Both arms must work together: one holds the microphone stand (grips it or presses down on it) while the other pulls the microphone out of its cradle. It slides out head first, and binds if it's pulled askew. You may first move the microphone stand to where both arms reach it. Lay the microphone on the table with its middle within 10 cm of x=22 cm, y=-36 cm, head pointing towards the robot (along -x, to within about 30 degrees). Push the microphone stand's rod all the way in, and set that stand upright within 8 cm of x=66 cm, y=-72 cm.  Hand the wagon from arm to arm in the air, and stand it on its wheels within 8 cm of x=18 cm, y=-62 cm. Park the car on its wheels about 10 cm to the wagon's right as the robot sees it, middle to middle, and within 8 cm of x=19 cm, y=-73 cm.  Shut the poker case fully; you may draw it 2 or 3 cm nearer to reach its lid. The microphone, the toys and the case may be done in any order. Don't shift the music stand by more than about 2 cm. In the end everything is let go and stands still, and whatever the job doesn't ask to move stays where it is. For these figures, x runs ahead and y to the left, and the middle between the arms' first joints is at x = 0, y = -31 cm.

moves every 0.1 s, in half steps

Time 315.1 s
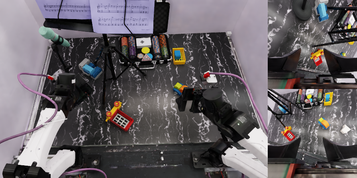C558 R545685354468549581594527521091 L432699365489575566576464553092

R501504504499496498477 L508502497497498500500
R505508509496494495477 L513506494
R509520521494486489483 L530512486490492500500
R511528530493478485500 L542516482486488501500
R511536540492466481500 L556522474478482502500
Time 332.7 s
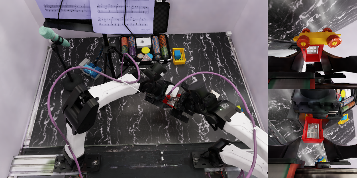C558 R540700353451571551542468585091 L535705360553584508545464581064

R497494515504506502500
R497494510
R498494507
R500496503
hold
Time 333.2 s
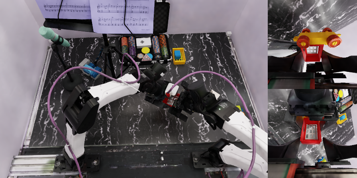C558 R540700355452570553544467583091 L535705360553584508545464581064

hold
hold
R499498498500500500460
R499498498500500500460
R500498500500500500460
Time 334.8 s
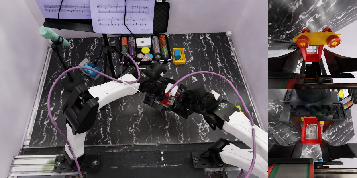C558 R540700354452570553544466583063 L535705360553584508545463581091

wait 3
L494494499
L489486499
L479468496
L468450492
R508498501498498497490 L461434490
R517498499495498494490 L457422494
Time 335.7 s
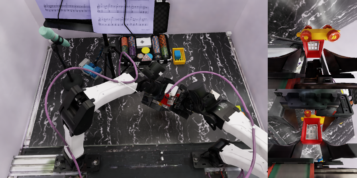C558 R540700354453570553543466584063 L532702358552585508546465581091

R533500494490494485490 L460434498
R547500491485488478490 L469446499
R563504483480482468490 L483460501
R575510476473478460490 L494468502
R582516468467476455490 L498468504502502493500
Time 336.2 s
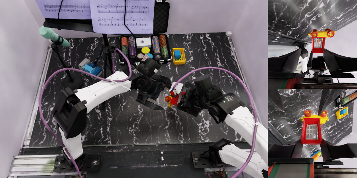C558 R551699355464581547535466587063 L527697357550586507546466582091

R585518463464474452490 L502466506502502493500
R587518459462472451490 L502466506504502492500
R591518456462472451490 L502466506504502492500
R593516457462472451490 L502470506502502493500
R597514459463474450490 L502478506
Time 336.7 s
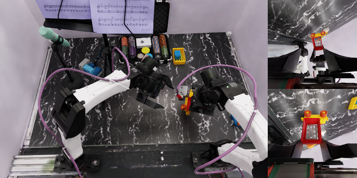C558 R567700352484595528516475595063 L527694358552585508546464581091

R599512457462474449490 L501488502
R600510459462476449490
R599510460463476450490 L498506497
R590510462466478453490 L499506498
R571508467470482462490 L500504500
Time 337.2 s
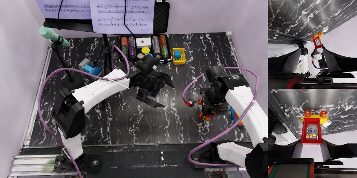C558 R583701349508599513500487599063 L527692358553584508546463581091

R556516468474486470490 L500504500
R549522469475490474490 L500504500
R544528468475492479490 L500504500
R534530466476494483490
R524532469479496486490
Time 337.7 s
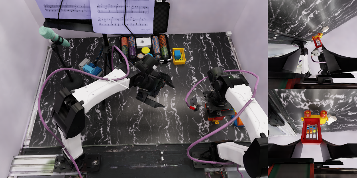C558 R590702348519598508493493600063 L527692358553584508546464581091

R517532474483498491490 L500504500
R516536475484498492490
R516536475484498492490
R513532474485500494490
R511528476485500494490
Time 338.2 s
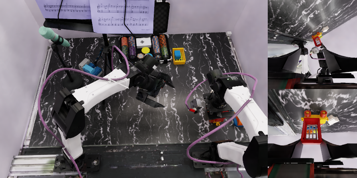C558 R591705348521598507492494599063 L527692358553584508546464581091

R510528474485502494490
R510526474483502495490
R509524473483502495490
R509520473485500497490
R509518473486502496490
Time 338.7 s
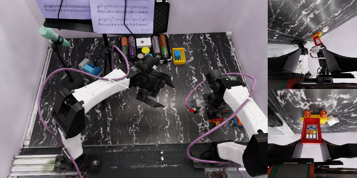C558 R591706348521597507492494599063 L527692358553584508546464581091

R509518470485502497490
R509518470485502497490
R509516473486500496490
R507510479489500496490
R505504483492500496490
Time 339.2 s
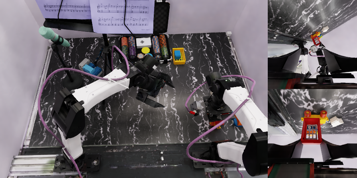C558 R592709346522597503492498600063 L527692358553584508546464581091

R503500490
R501500494
hold
hold
hold
hold
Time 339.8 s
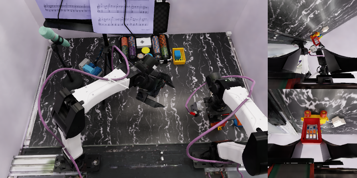C558 R592709345523597501492501600063 L527692358553584508546464581091

R500500500501500502529 L500502500500498500464
R500500500501500502529 L500502500500498500464
R498500501501500502527 L500502500500498500473
hold
hold
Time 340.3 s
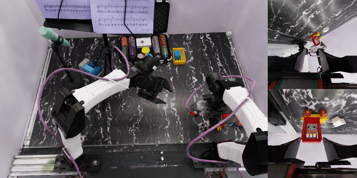C558 R592709345523597501492501600091 L527693358553585507546464581055

hold
hold
R497492500 L493500501504500502500
R496484501 L484500502507502502500
R490464500 L462502504513502507500
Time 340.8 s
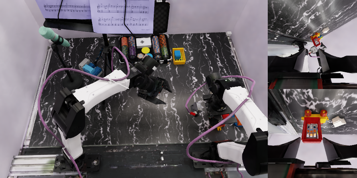C558 R592708344523597500492502600091 L526694358552585508546465582055

R486444501 L448498505521504511500
R477426513504504505500 L425494511530506515500
R471422521506506508500 L412492518536508517500
R465436533507512512500 L402500521539510520500
R461454544506518518500 L399506521540510525500
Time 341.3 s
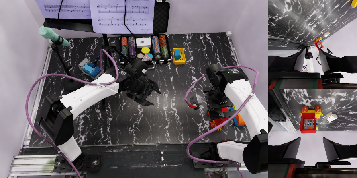C558 R589697349521598504493497600091 L512695358544588519551458575055

R455470559509522524500 L401508520541512526500
R450478572512524528500 L402508521541512526500
R445480582516526530500 L402506524543514525500
R444482590519526534500 L400504528545514525500
R443482599523528535500 L401502530548518526500
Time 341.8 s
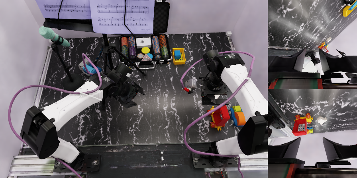C558 R582694361509599506504493600091 L494698360535587535561451562055

R443482601524528537500 L402500531550520527500
R445486605528528539500 L404496533552522527500
R446486609531528539500 L405496537552524527500
R448490612533528542500 L405494537552526527500
R451490618536526545500 L407492538552526527500
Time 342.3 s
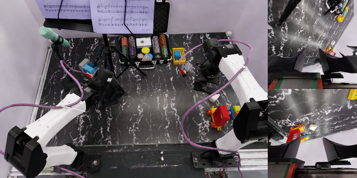C558 R574694375494598516520485597091 L475698363528579554573446541055

R451490625540526547500 L409492536555526528500
R451488628543526548500 L410492535555528528500
R449484632543524548500 L412490537555528528500
R449484632544524549500 L416486539554530529500
R451486631544524549500 L421488539552532527500
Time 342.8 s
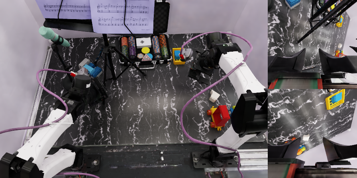C558 R569696393477590536538474589091 L455700367523565572584449519055

R451486631544524549500 L426490538550534527500
R450488627541524549500 L430494540545532525500
R451490628540522550500 L434494545544532526500
R454486628541522549500 L439496548543534525500
R456482629542522551500 L438498551541532523500
